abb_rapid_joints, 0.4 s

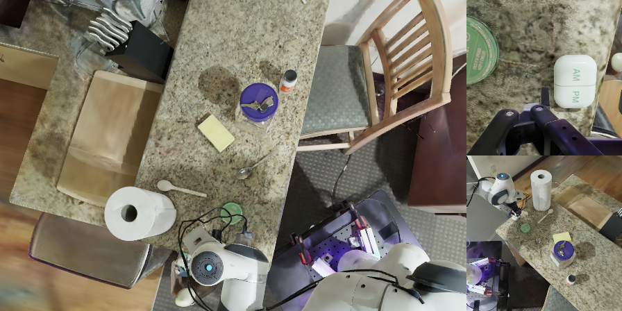R joints 34 -4 14 -129 2 126 -5, 341 383 57, 0 0 -100, -77 64 0, 64. Camera 407 273 1166, 14 -8 -99, -53 -85 0
MoveAbsJ [34.4,-3.6,13.6,-129.0,1.7,126.0,-4.9], vmax, fine, tool0;
g_MoveTo 64.2;

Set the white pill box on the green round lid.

MoveAbsJ [34.4,-2.2,13.6,-130.2,1.4,128.5,-7.2], vmax, fine, tool0;
g_MoveTo 64.0;
